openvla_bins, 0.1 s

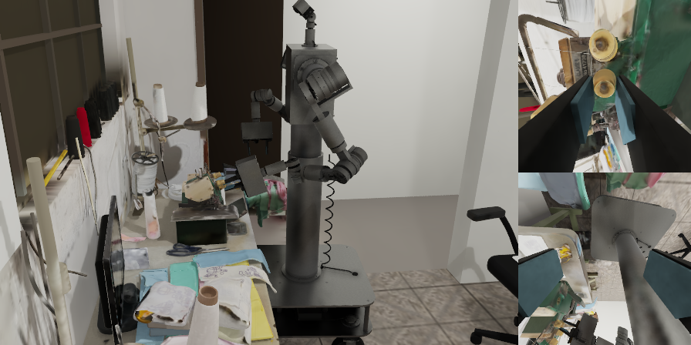R -6 -101 2273, 5 100 0, 99 -5 14, 81. L -131 51 1829, -94 33 3, 31 86 39, 20. Base. Camera 841, 0 -94 -34

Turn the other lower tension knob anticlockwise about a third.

128 128 128 128 128 128 254 128 128 129 155 119 128 52 128 128 128
